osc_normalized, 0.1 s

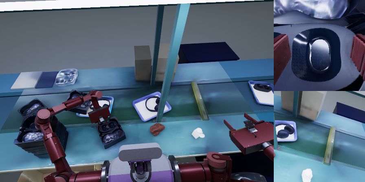R 180 -479 589, 92 3 -38, 14 -96 26, 92. L 444 268 110, -49 -18 -85, -42 90 5, 52. Camera -128 17 1215, 65 -4 -76, -7 -100 -1

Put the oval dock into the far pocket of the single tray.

[0.000, 0.000, 0.000, 0.000, 0.000, 0.000, -1.00, 0.003, -0.014, 0.006, 0.000, 0.000, 0.000, -0.14]
